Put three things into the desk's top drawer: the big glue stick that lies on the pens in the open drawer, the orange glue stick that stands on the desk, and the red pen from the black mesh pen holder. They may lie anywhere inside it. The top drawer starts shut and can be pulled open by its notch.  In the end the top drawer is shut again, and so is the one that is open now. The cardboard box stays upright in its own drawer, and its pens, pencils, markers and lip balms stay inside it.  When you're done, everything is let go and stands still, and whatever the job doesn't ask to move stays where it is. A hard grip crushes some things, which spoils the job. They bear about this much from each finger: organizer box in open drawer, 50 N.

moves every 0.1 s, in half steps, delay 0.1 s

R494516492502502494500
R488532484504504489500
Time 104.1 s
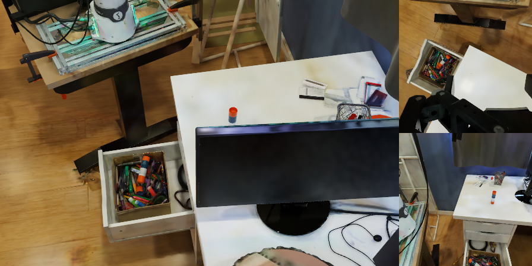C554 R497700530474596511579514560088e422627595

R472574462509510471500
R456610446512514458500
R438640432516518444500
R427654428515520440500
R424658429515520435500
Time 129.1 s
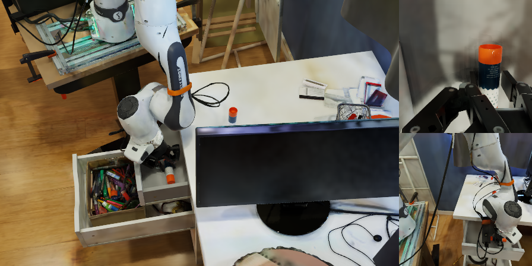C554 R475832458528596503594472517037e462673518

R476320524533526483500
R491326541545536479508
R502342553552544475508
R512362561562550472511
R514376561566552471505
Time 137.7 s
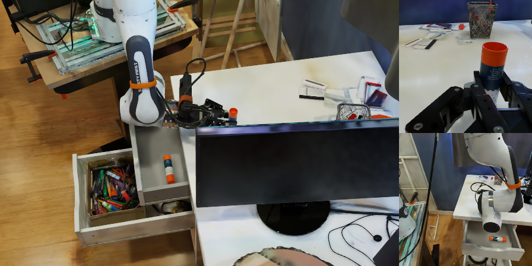C554 R530786474598518502502500400027e450664517

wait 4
R496486499
R492474499
R479452501495496503490
R463430503487492506490
R438436509472480516490
R416450519459470524490
R401472527446462531490
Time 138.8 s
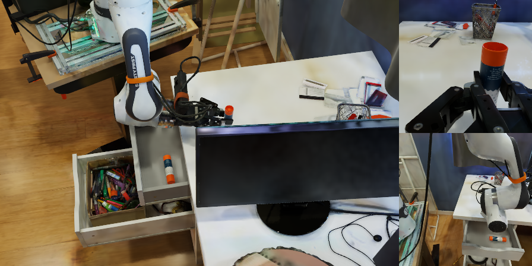C554 R524782472597522508510493401027e448660520

R397490534436456534490
R399500539434452535490
R402506542431450537490
R406506543430448536490
R406504545430448534490
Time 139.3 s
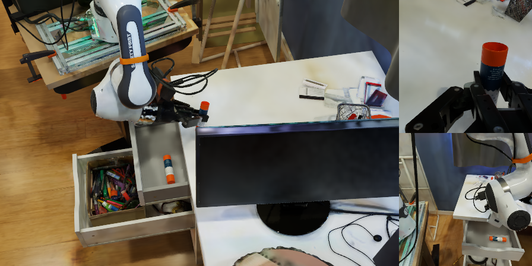C554 R504783474584549522542466416027e444651526

R404502545430448534490
R401500546432448535490
R401498546433446533490
R401498548433444533490
R401498548433444533490
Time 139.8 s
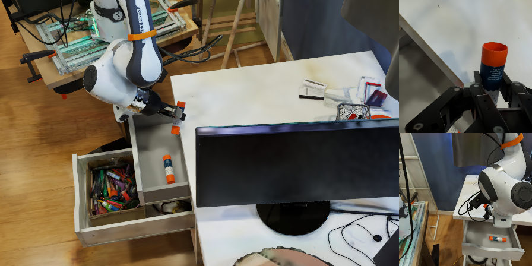C554 R485787477561577520574453452027e444642536

R400498550433444533490
R410512551437446532490
R419526550442448530490
R448568544452454525490
R473604538460460521490
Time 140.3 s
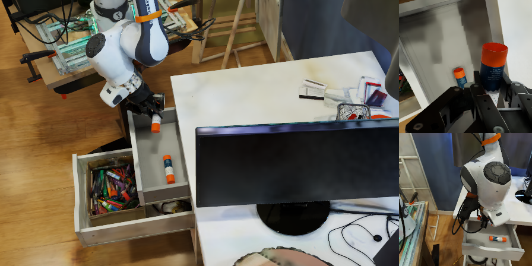C554 R467791480539592501592461495027e443638544

R496638532471468518490
R507664525477474518490
R515670513487482515490
R520670502492488512490
R520650498495490509490
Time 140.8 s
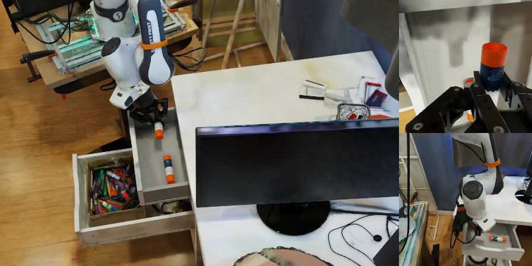C554 R468813486533594492594469514027e453649534

R521630499496492507490e560612437
R520596498494494504490
R517566499495494503490
R511536497496494501490
R511516499496494501490
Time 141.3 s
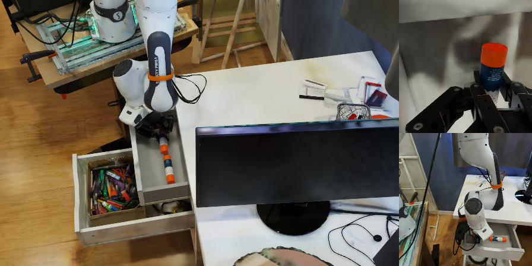C554 R470833486529595492595472515027e463666523

R508504501494496500490
R507500504494496500490
R506500508496496501514
R503500509496494501510
R503502509497494501510
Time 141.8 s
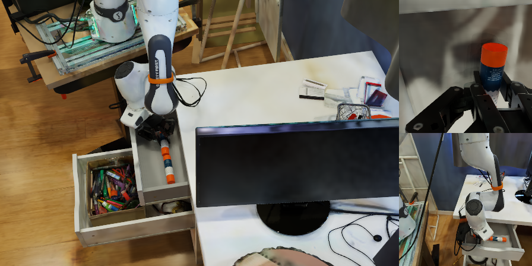C554 R471834484530595491595472516030e463667522

R499500508
R498500508
R496500507
R496500505
R496500505
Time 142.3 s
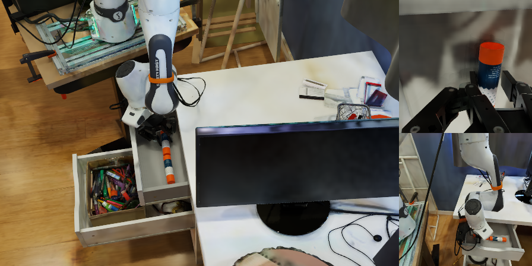C554 R472834485530595490594472518037e464667523

R496500505
R496500505
R496500505
R496500505
R496500505
R496500505
R496500505
R496500505
R496500505
R496500505
R496500505
R489482507
R484464510
R472414514498498499500
R459366516496496499500
R452320518493494496500
R450292519494496494500
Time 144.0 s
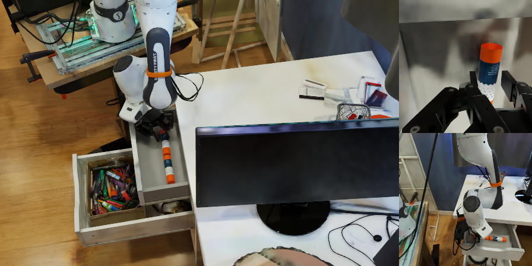C554 R469827486529595490594474521037e461661526

R479290519490496491500
R508298520487494487500
R569324514482488486500
R615348508478482484500
R656372500475478486500
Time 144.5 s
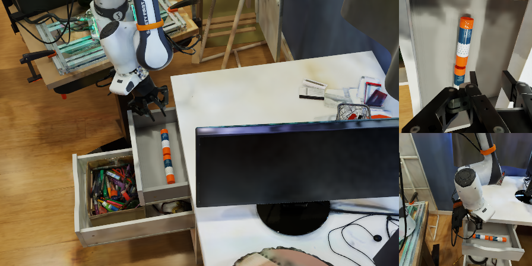C554 R471796485536592483591470530037e447639544

R677388492473476487500
R686398482470476488500
R688402470466474487500
R687410459464474486500
R685416453464474486500
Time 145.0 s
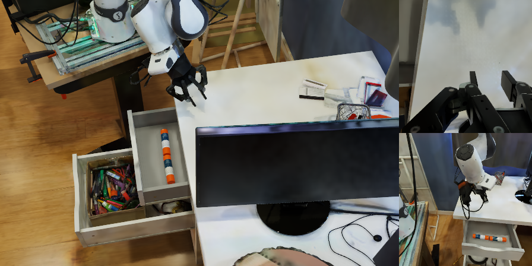C554 R505777485548584475581468550037e447633556

R685428448464474486500
R688442445466474489500
R691458442466474489500
R694470440465476491500
R697480435465476491500
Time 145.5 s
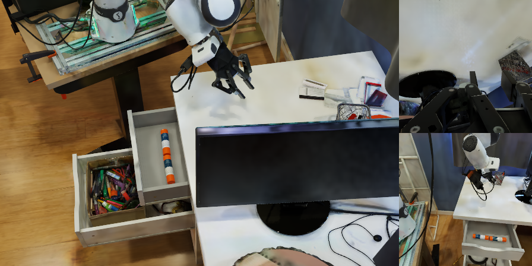C554 R541761480563571469566473570037e455637556

R700488434466476489500
R703494431464474488494
R704500429464474486494
R706502428464474486493
R709504426463474486500e617634475
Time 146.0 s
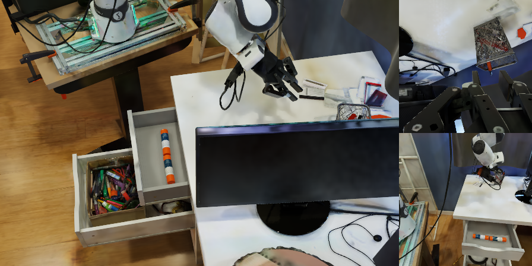C554 R577757474575558468550483585030e471649552

R697504431464476486500e608640478
R684506437466476489500
R644506450473482493500
R609506455478486495500
R567504463487492496500
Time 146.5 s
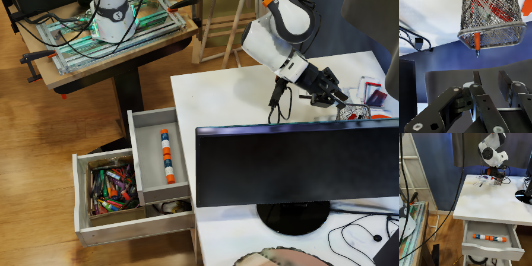C554 R607757467584546470536496593028e486667549

R538500468492496498500
R521498475
R512496481
R509496486
R506498487
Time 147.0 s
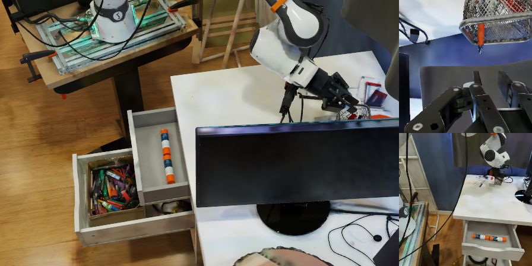C554 R613757464585543470534500594028e490674547

R506500489
R502502492
R501502496
hold
hold
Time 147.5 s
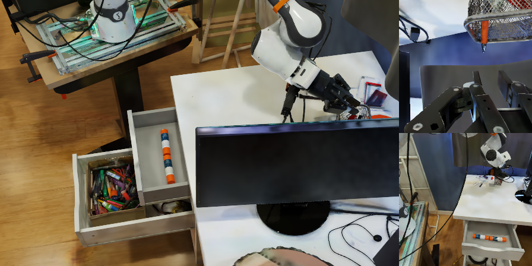C554 R614757462585543470533500594028e490676547

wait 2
R506506500
R514512496500502500500
R530524493499504497500
R544538489497506495500
R551546485497506495500
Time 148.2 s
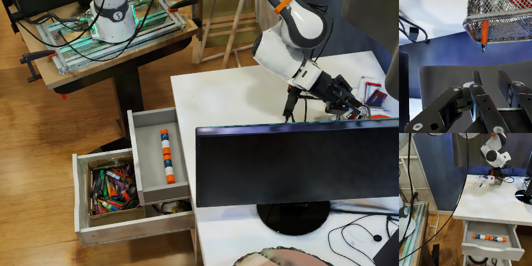C554 R616758462586542470533499594028e491679546

R554550482497508495500
R552546481497510495500
R550540481497510495500
R543530482497510495500
R537522483495508496500
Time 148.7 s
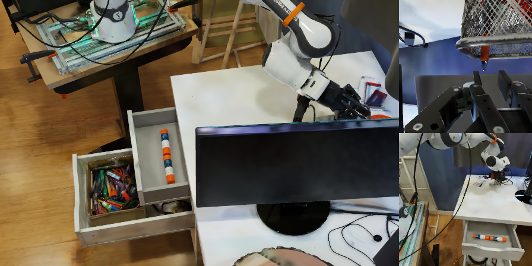C554 R624766460586540468536499593028e495694545

R526516485495506496500
R519510487497506497500
R510504489
R506500489
R501498492
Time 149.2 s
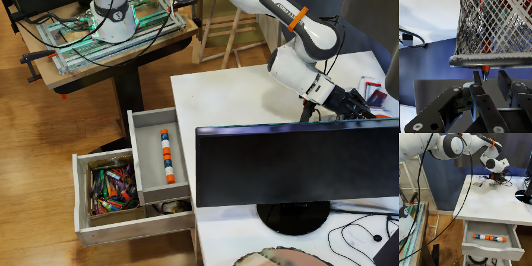C554 R629769459586538466537499593028e497706545

R498498493
R497500495
R496502494
R497502497
R499504497
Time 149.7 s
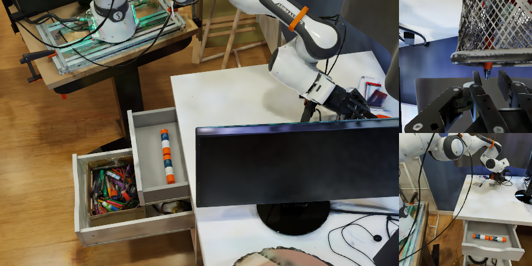C554 R629769458586538465538499592028e497707545

hold
hold
hold
hold
hold
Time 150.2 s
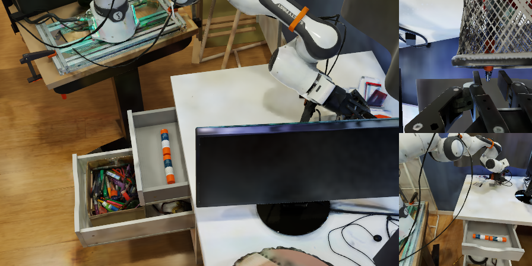C554 R629769458585538464539499592028e497708545

hold
R498500499499498502472
R500500500499498502472
R499500502500500500475
R499500502500500500485
R499502502500500500493
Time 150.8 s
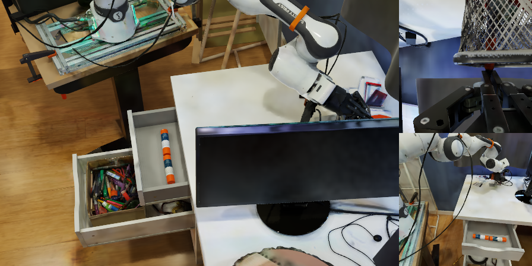C554 R629769458585538464539500592007e497708545

R499502502500500500493
R499502502500500500493
hold
hold
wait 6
R502492501
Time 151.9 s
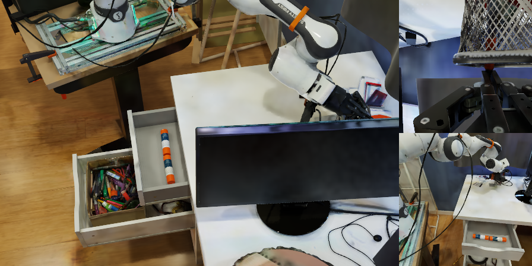C554 R629769458585538464539500592007e497708545

R507484498
R516460495
R526436490
R521402488502502501493
R514380488
R495362490506506502493
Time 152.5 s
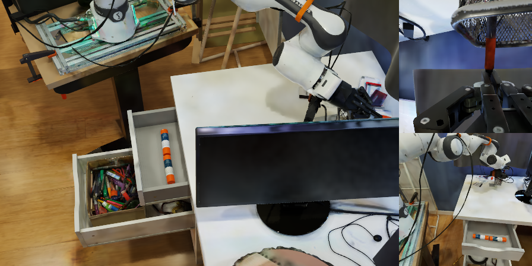C554 R631761457585538465538501593007e497706547

R475346492509508505493
R442362496514512509493
R415384502517516514493
R373434510524520518493
R341474516528522524493
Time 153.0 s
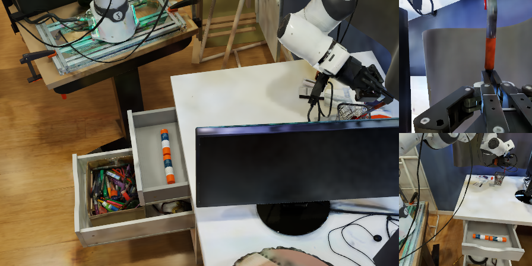C554 R628736454583539460544499590007e496689550

R305518523535524528493
R283544529539526529493
R266562534541528530493
R258570540541530530493
R259566544539530527493e400370529
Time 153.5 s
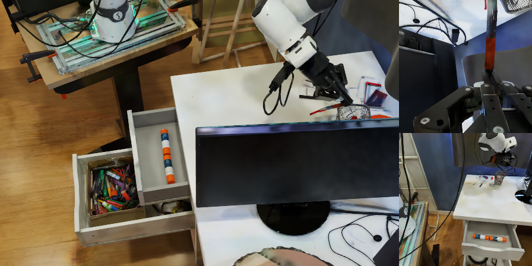C554 R597740451568557454560493580007e487664555

R265558546540530526493e400382529
R270552548539528523493
R273548545539528523493
R278548544539530521493
R285550548540530519493
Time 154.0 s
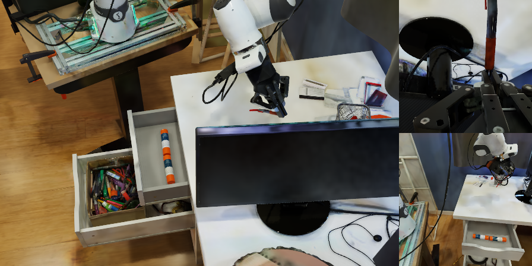C554 R559752452549574454575491565007e476649558

R289552550540530519493
R293554549540530519493
R296552546540532519493
R299552543538532519493
R304552540536532518493e442468490
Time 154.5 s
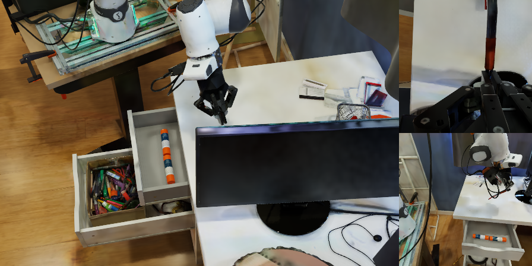C554 R514765454525590463589494544007e467641562

R307554537536532518493e449476482
R328564533533530515493
R342572527530528512493
R373590522524522510493
R396610515520518509493
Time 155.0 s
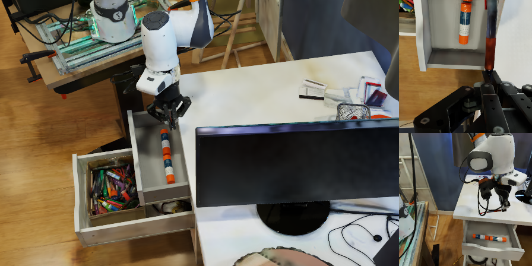C554 R478777458508597477597498526007e463640558

R431640511515510507493
R454662506509504505493
R474670496
R483672488e526612374
R493664481e513614376
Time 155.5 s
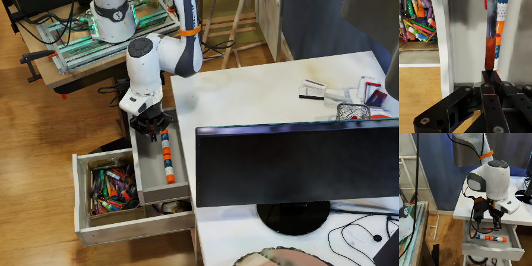C554 R464802464503599484598500519007e468651544

R501654477
R507630473
R512610470
R516580471
R517556472
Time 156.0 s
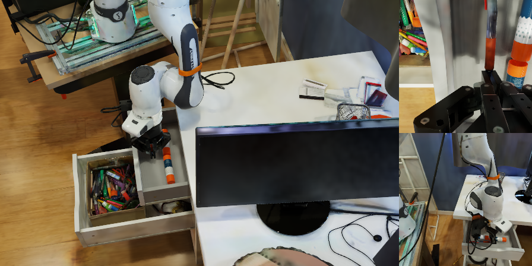C554 R462827464501599486598502520007e470668527

R517532474
R516514478
R513506479
R512502483
R511502485497502495514
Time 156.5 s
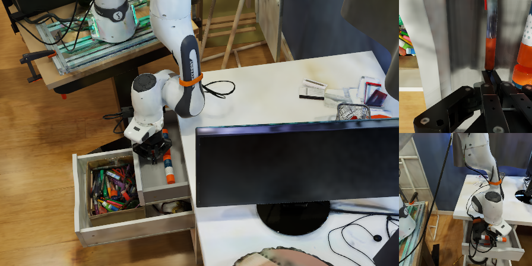C554 R463832463501599485598502520007e470673524

R511502485499502496509
R509502486499500496509
R505502491
R503502497
hold
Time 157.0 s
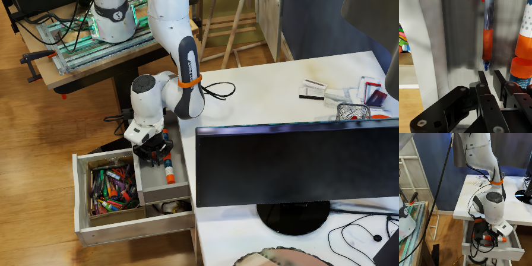C554 R464832461503599484598500519016e469674523

hold
hold
hold
hold
hold
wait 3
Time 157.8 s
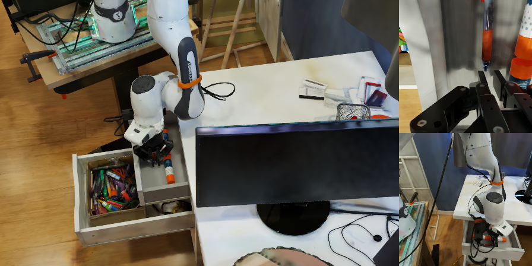C554 R464833461504599485598499520016e469674522

R497484503504500499500
R496468505508500496500
R493426515518502491500
R491388527528504484500
R472368535531504474500
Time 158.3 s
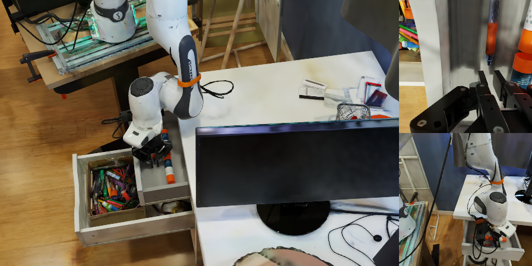C554 R463830459504599488597498523016e468671523

R453364542533506469500
R418392541529506463500
R387424537524508459500
R373458530519504456500
R369480523515502454500
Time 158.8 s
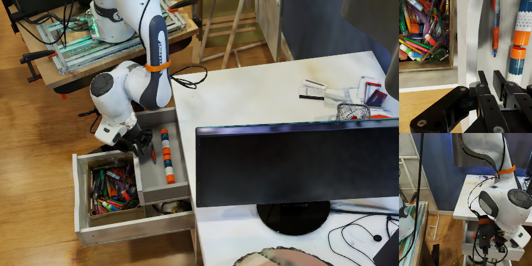C554 R453814460519598502596481521016e458658526

R406516518510502457500
R445546508507502460500
R500578500505502466500e444572434
R537604497505500470500e463592431
R562590497503500478500
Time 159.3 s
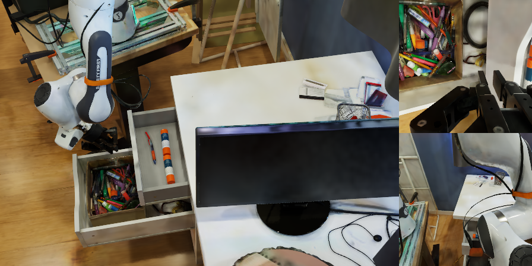C554 R432818465542590509589457518016e439661516

R570564497501500484500
R590532500502502482500
R609508501502504475500
R632496507503504465500
R656494517506504456500
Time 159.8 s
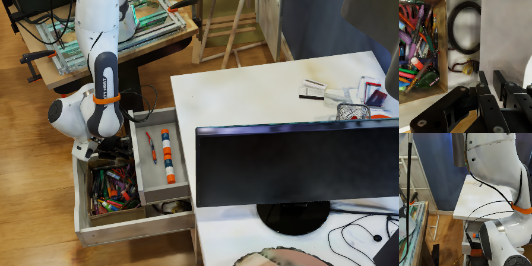C554 R444829467550586512584449518016e438671510

R680496522508504448500
R690496523510504444500
R674496520508504450500
R656496517506504456500
R623494510504504468500
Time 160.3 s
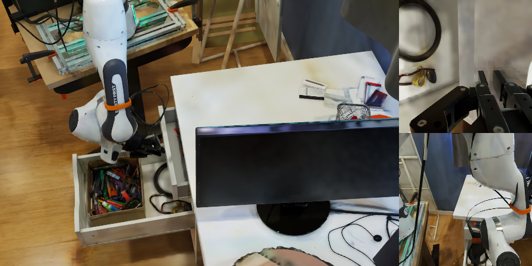C554 R469830472568572516570431515016e439675508

R597494506503506478500
R573492501500506485500
R558490498499506489500
R542490495501504492500
R532490493500504494500
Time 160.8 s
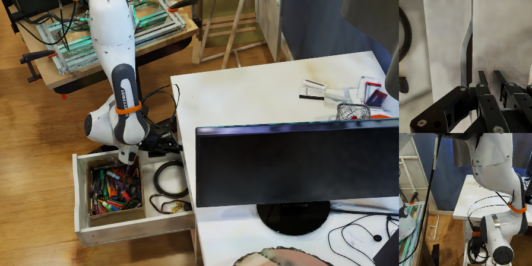C554 R485831475575564517562423513016e440678507

R525492493500504494500e496500499
R523492495500504494500e496500499
R523492495500504494500
R521492494500504494500
R519492493499504496500
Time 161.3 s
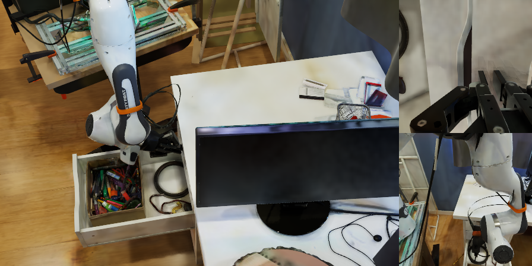C554 R486830475576563517562422513016e440678507

R514494494
R514494496
R514494496
R514494496
R496500494500502500500
R478506491499500504500
R428522481500500515500
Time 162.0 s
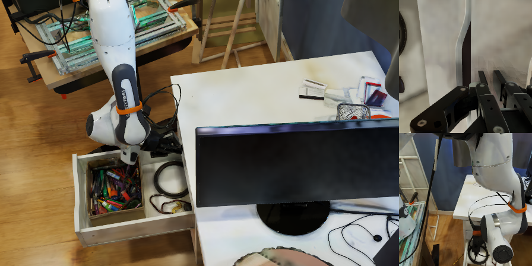C554 R487830474576563516561422512016e440679507

R380540474498498525500
R331556469500496534500
R307564467502494539500
R299564467504496541500
R299564467504496541500
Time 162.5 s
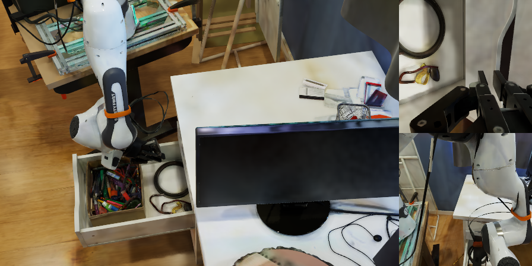C554 R465837469566573515572432515016e438681505

R303560466504496541500
R304558464505496542500
R300550461506496540500
R299546458506496540500
R296538455507498538500
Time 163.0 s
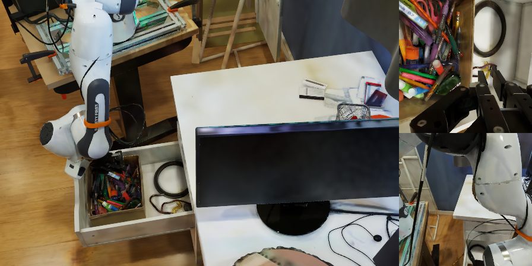C554 R431846462548586516584449518016e433688503

R294534455507498538500e452562485
R292532454507498536500e445566487
R293530452507498536500
R312540456506498533500
R334550461507498532500
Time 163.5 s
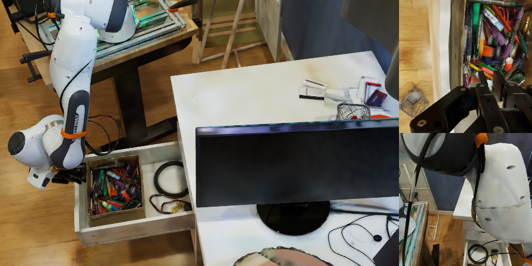C554 R396851454530594518592467519016e425699500

R381576472507498523500
R418596480507498519500
R457616490506500513500
R482628496508500509500e460630519
R501606498506500508500e467602519
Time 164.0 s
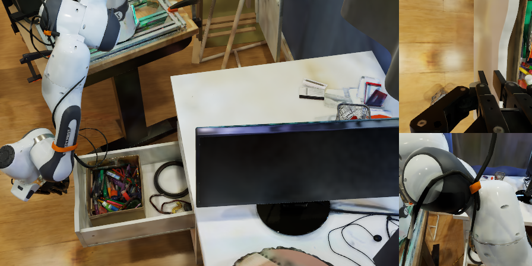C554 R381865451522596520595475519016e419715500

R508580494502500507500
R513542492500502506500
R515514492500502506500
R550500501503502499500
R585498511503502490500
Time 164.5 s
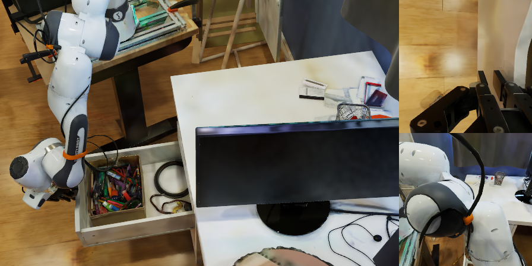C554 R385879452521596520595476520016e416726502

R624496521504504482500e513462492
R650494529504506476500e514454490
R666488539503506472500
R669482544503504470500
R664480544502504467500
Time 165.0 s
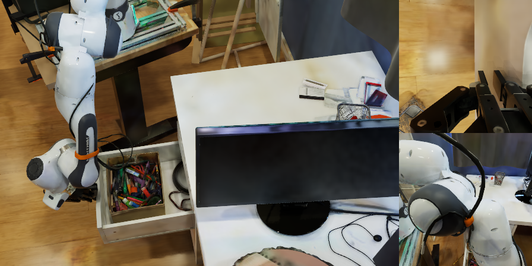C554 R406882454532593519592464517016e418725502

R660478545502504467500
R656478544500504466500
R652478543500504468500
R650478542500504468500
R650478542500502468500e492484498
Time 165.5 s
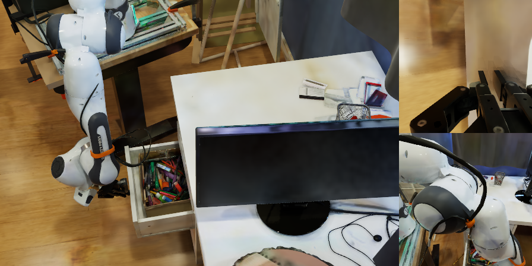C554 R437882460551584518583446514016e421724501

R650480542500502468500e494494500
R650484544500502468500
R649490546500502468500
R648498548500502468500
R635500545500502473500
